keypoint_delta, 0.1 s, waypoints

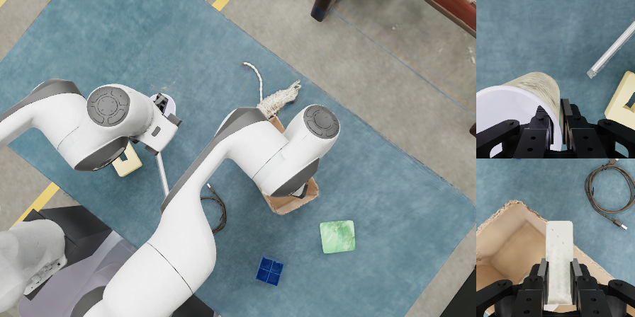R 89 1065 28, -17 95 -27, -95 -8 31, 16. L -198 1048 162, 5 100 8, -60 9 -80, 7. Camera 1307, 0 100 7, 100 0 0

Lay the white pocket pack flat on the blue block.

R521504430460497514491495504 L500500499498500497504499505
